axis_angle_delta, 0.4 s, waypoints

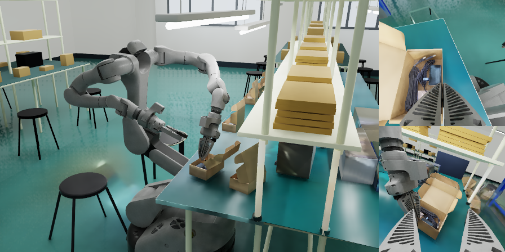R 364 -257 202, 93 0 -36, 12 -95 30, 119. L 439 -181 70, -15 -47 -87, -95 30 0, 3. Camera 901 -1675 814, -31 89 -34, 94 33 0

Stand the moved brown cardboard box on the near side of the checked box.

left position: 0.0 -1.4 -2.2; rotation: 0.01 0.16 -0.99 3.0; gripper: 0.1
